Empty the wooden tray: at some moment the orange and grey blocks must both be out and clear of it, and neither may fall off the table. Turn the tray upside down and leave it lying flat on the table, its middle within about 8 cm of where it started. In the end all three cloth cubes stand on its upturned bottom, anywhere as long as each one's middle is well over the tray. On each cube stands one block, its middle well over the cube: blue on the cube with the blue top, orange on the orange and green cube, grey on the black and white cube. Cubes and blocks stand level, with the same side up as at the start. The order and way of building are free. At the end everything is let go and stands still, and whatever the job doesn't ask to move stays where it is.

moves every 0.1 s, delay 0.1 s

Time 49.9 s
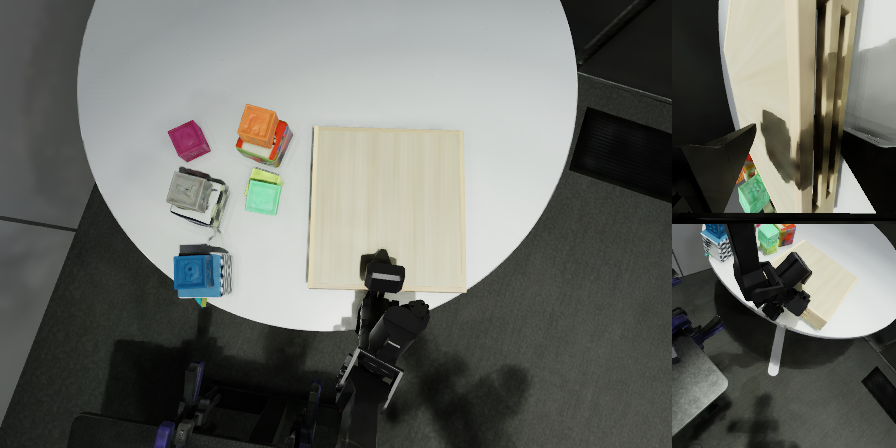C584 R520726253508563578491578438086

R498500486
R498500485
R498500486499500500500
R499500489
R499501491
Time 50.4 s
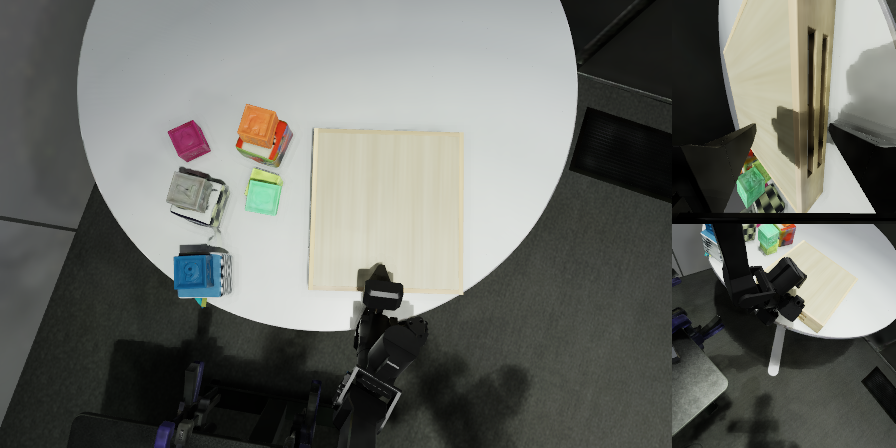C584 R520725246508563577491578438086

R500500495
R499500498
hold
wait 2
R499492498
R498484497500499499500
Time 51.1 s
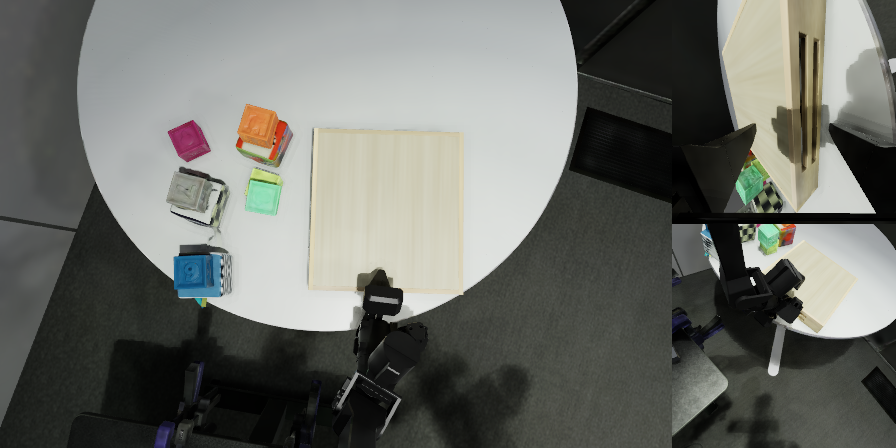C584 R520724244509563577491578438086

R486479494498494494500
R475479492495490490500
R459484490492484485500
R452490488491481481500
R446494489492478478500
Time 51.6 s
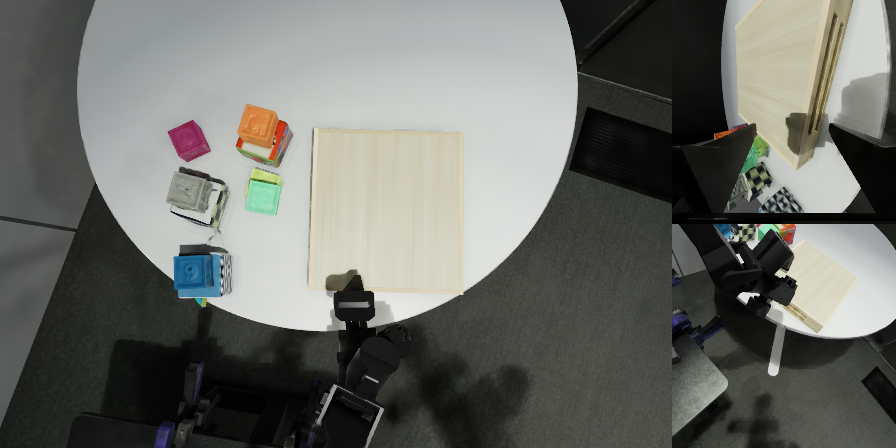C584 R508716241505567574515573433086

R444496490493476478500
R444496492494475477500
R445497492495475477500
R445497493497475477500
R444497493498475477500
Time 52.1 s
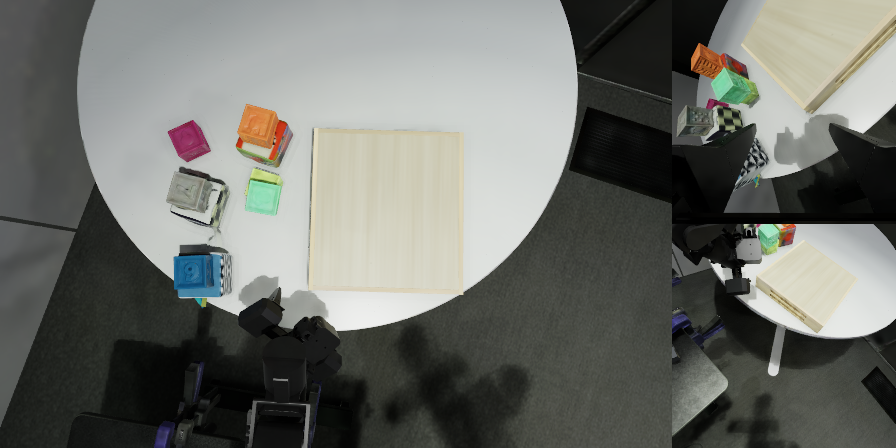C584 R478713236501574568572547448086

R444497494500475477500
R444496496501474477500
R448496498503476479500
R452497500503479481500
R460499501503483484500
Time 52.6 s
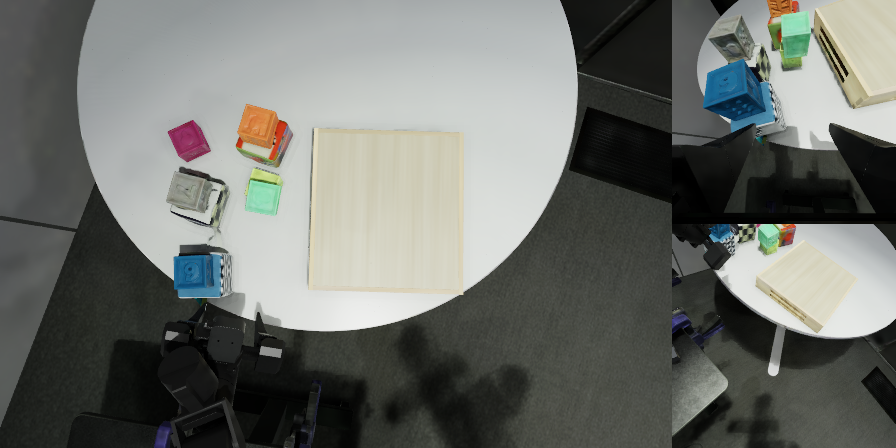C584 R454712234499572569597517484086

R466498503503486487500
R477500502502491491500
R483499502502494494500
R493500501501497497500
R498500501
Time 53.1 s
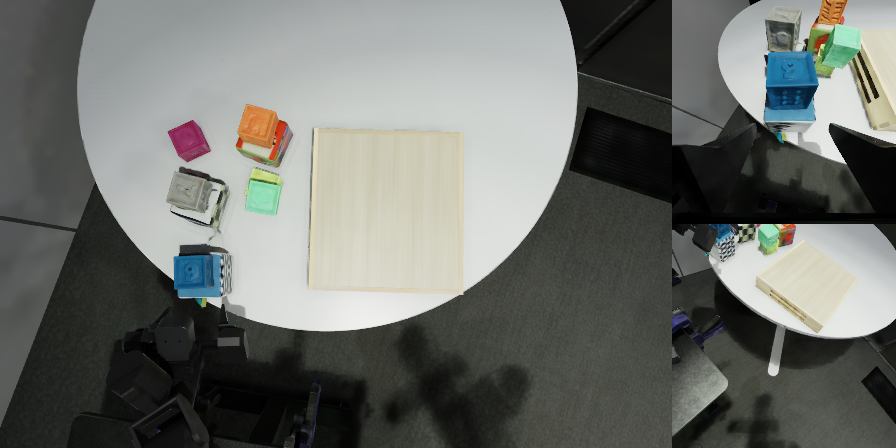C584 R441711235497570572600500504086

hold
hold
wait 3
R499506505
R499511510
R499517516
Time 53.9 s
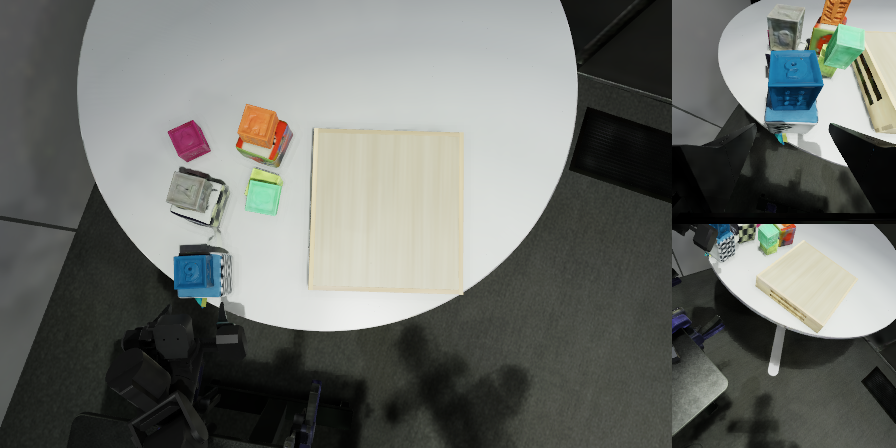C584 R441713236498570572600500504086

R499521520
R499519520
R500517517
R500512512
R500508508
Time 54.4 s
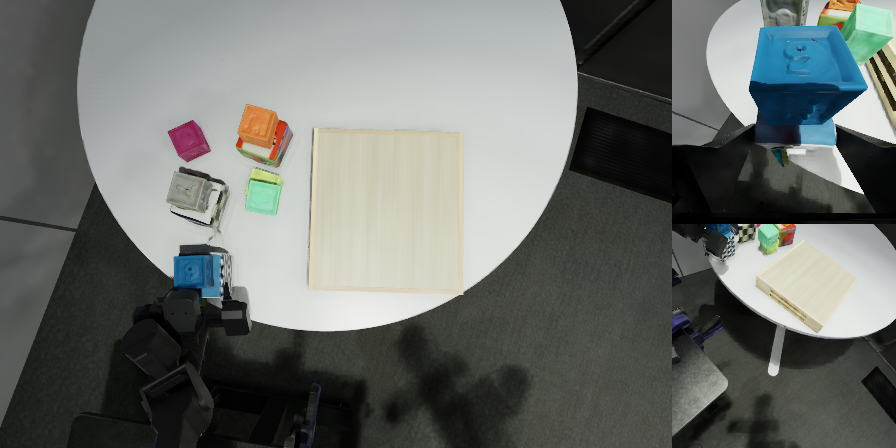C584 R441722245498570572600500504086

R500504504
hold
hold
hold
R500500500500501500464
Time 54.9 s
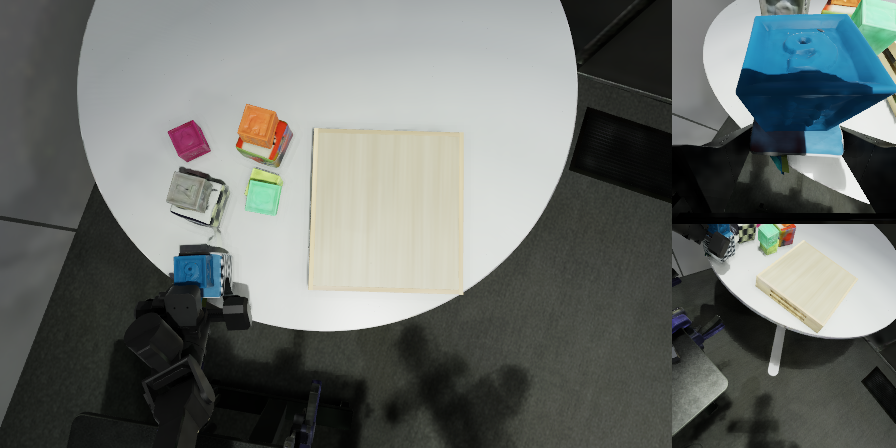C584 R441723246498570572600500504086

R500500500500501500464
R500500500500500500478
R500500500500500500484
R501500500500501500484
R500500500500500500484
hold
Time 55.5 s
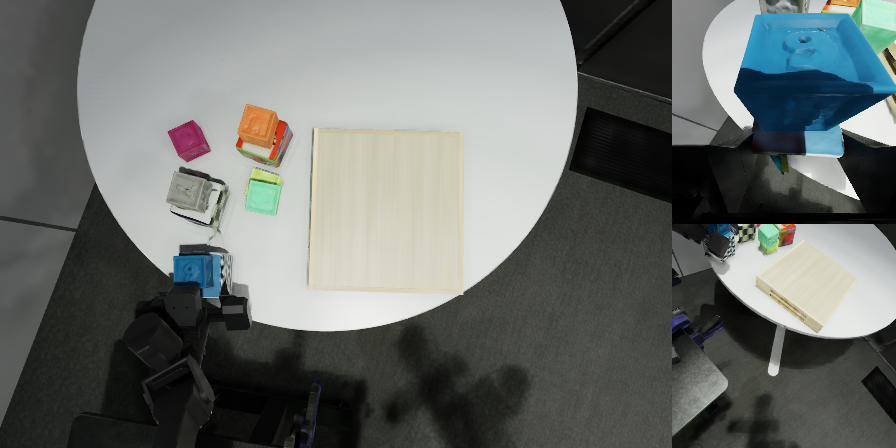C584 R441723246498570572600500503067

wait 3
R501494499
R502486498
R508478501501502500490
R513474503501504500490
R524471508500507500490
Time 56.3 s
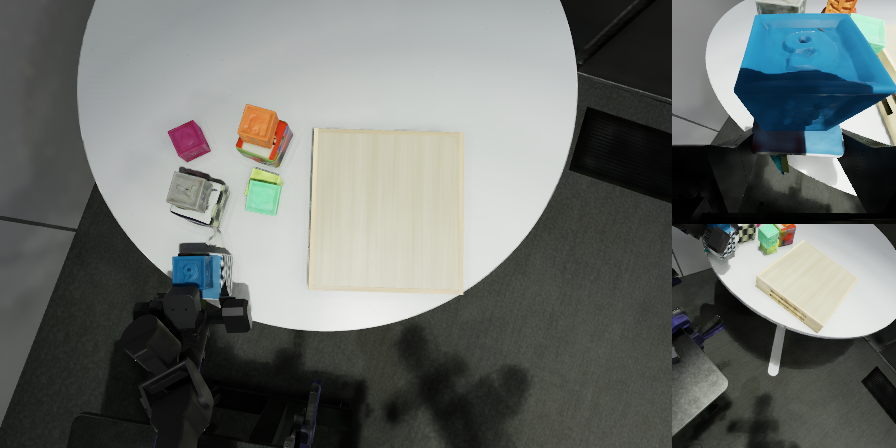C584 R443718246499570572600500502067

R531469512500509500490
R540464515500511500490
R543460517500512500490
R547461519500513500490
R548463519501513500490
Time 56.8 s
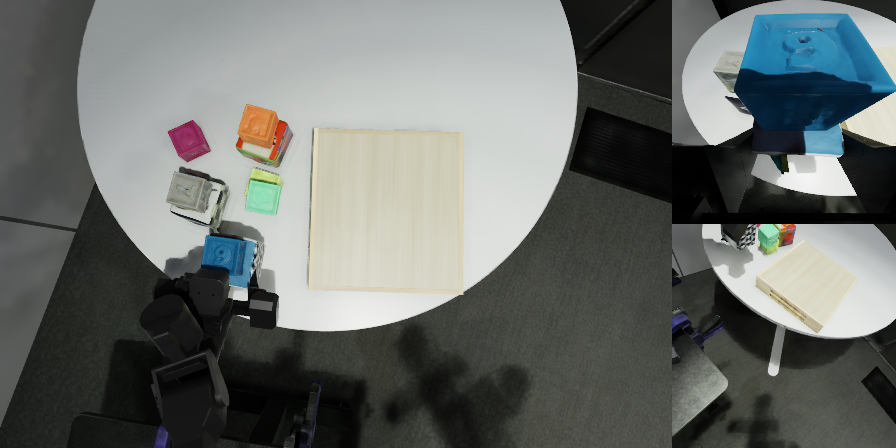C584 R460701253512570570599499484067

R551470522501513500490
R553475525501513500490
R553487528501512500490
R554497530500512500490
R553507531500511500490
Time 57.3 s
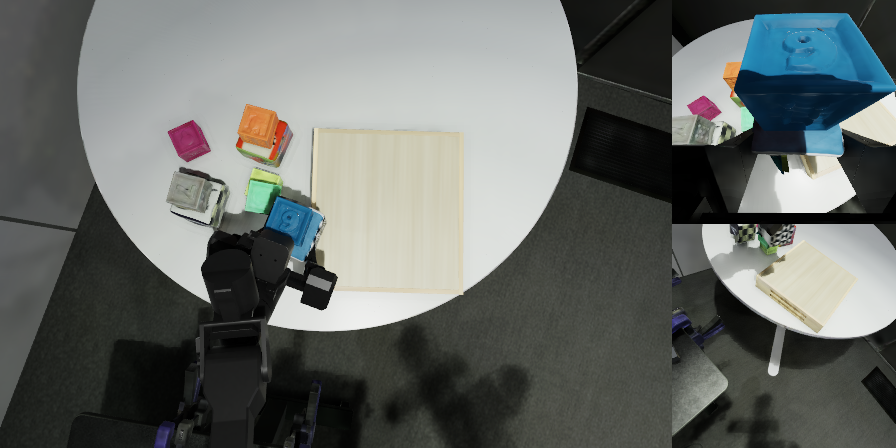C584 R488690267529570566592500461067

R551510533501510500490
R550515534500509500490
R548516535500509500490
R544516533501507500490
R540516530501506500490
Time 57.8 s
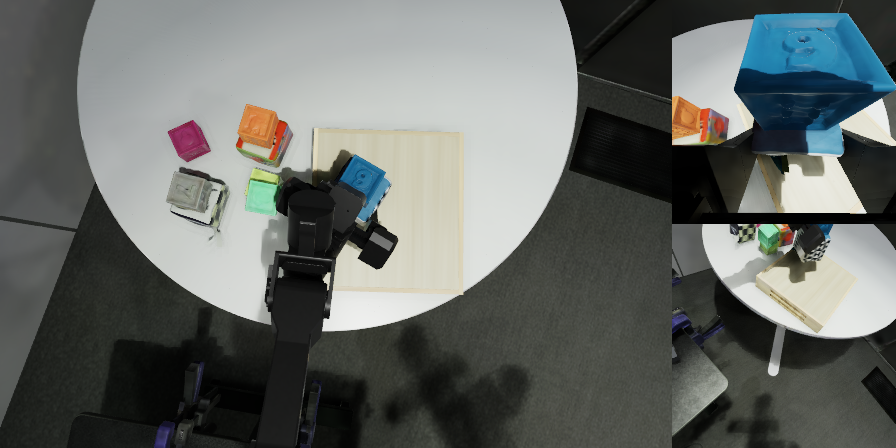C584 R510697282538570561585500447067

R532516525500505500490
R526515521500504500490
R515517513
R509518507
R503514503
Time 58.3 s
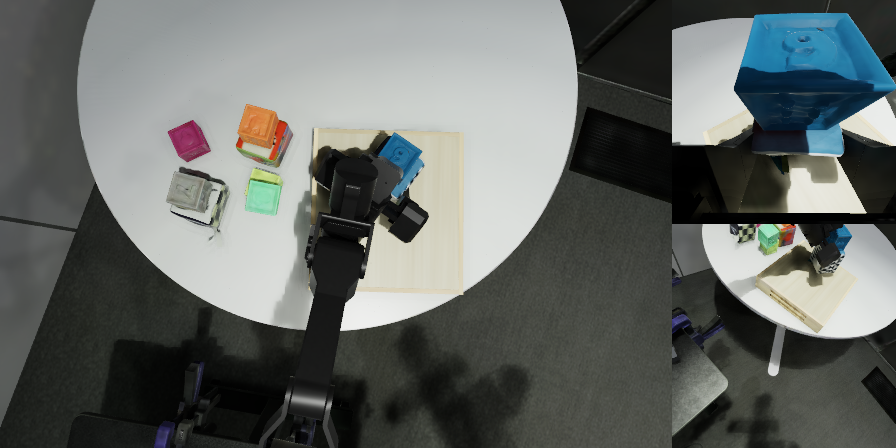C584 R523707292542570558581500442067

R501508501
R500503500
hold
hold
hold
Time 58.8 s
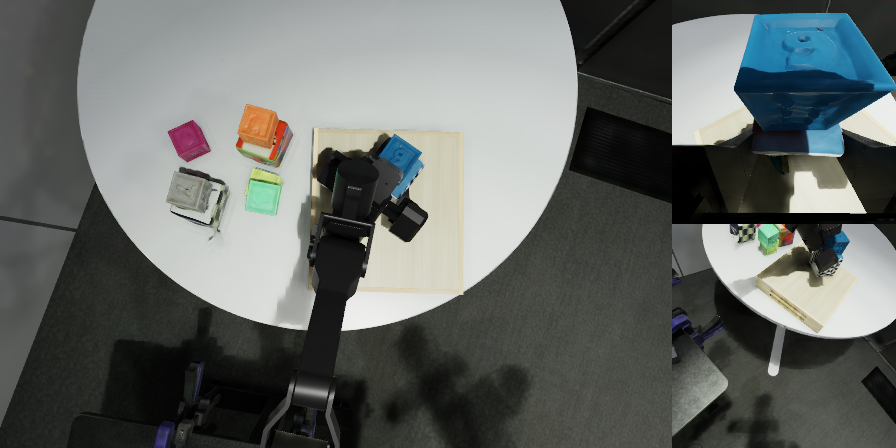C584 R523710292542570558581500442067

R500499500500500500520
R500500500500500500520
R500500500500500500516
hold
hold
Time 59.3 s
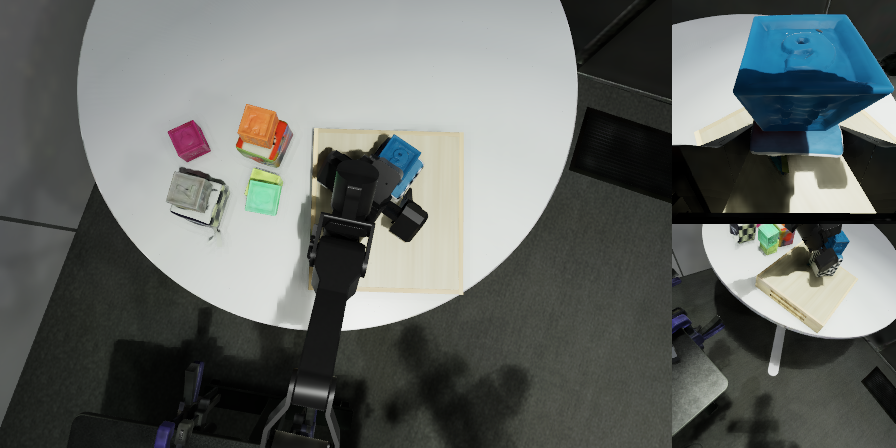C584 R523710292542570558581500442086

hold
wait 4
R497494496
R494488491
R487480483
R483475478
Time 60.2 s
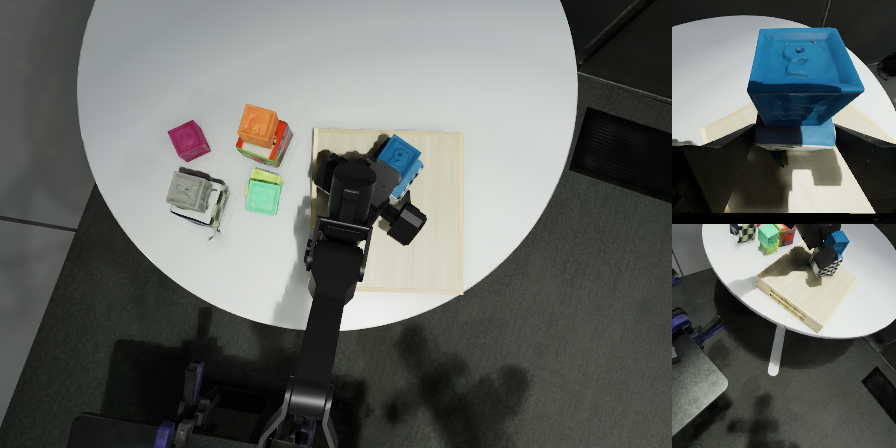C584 R521705289542570558582500442085

R467479474498497501500
R454486473496494501500
R440498474495491502500
R435504477494489502500
R433508479495488501500
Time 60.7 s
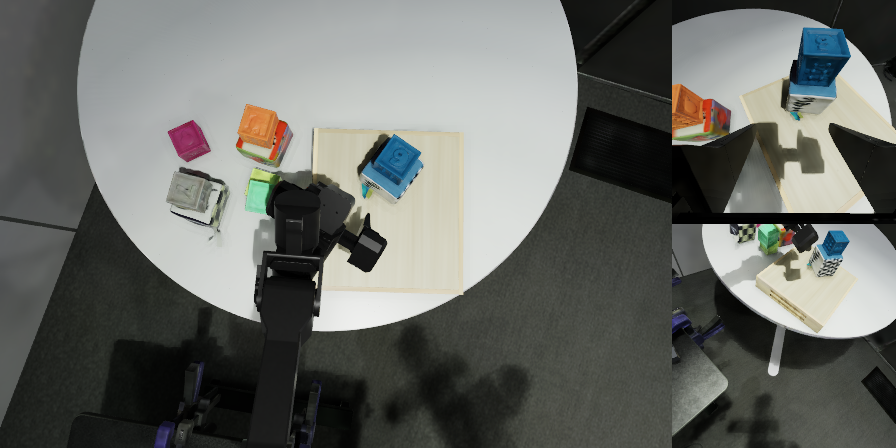C584 R497699277534574558588498452085

R433508480496487501500
R433510480497487501500
R432510481498487500500
R432510485499488501500
R431510488499488501500
